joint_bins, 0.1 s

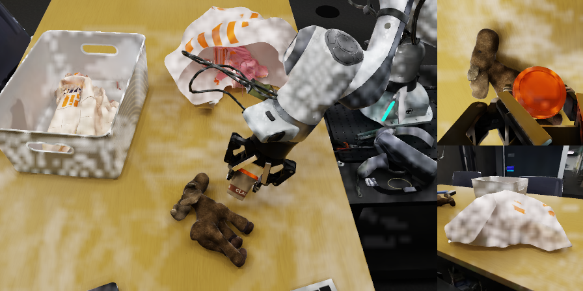R joints 20 12 28 -122 -39 145 -1, 458 440 112, 39 4 -92, -90 25 -37, 52. Camera 510 928 764, 0 -67 -74, -100 0 0

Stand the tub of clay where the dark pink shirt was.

127 129 128 131 130 121 123 34
